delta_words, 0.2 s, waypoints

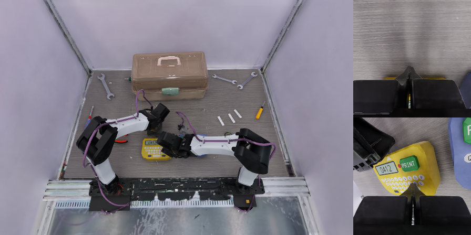R -69 913 340, -31 83 47, 81 49 -32, 0. L -121 950 440, -1 94 35, 100 1 0, 0. Camera 972, -1 87 50, 100 1 0

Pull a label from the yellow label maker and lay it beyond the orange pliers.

R right 22 down 19 near 8 tipnear 1 tipright 3 L right 5 up 9 away 47 tipaway 4 ccw 1 tipright 1 close 1
